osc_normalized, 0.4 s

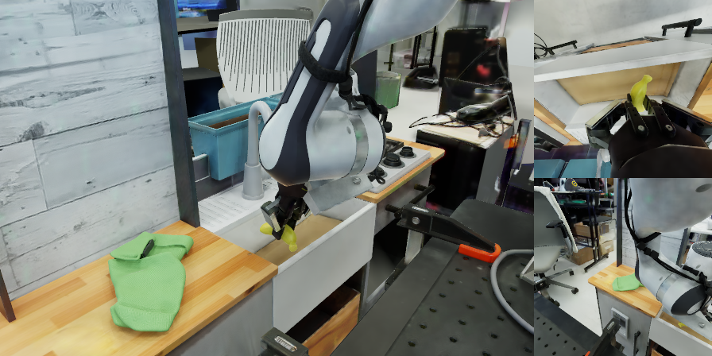R 652 -251 -13, 29 -6 -95, 15 99 -1, 25. Camera 194 333 437, 59 -69 -42, -76 -65 0

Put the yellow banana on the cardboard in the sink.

[0.005, 0.004, -0.148, -0.003, 0.008, -0.007, 0.99]
